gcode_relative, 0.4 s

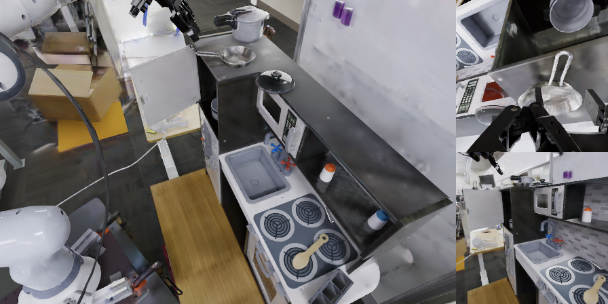R 690 179 461, 36 -39 -85, 73 68 -1, 51. Camera 189 -473 816, 46 47 -75, 71 -70 0

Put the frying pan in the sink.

G91 G1 X0.9 Y0.0 Z0.2 A0.2 B-0.1 C0.0 S50.8
